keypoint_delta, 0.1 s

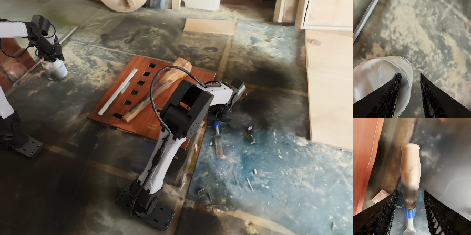R 174 758 564, -1 96 29, 100 1 -1, 52. L -616 685 898, -1 92 40, 98 -7 20, 40. Camera 776, 0 80 60, 100 1 0

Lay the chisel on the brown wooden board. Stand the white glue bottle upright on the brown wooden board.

R500500500504500500495500500 L500500500495500499505500501
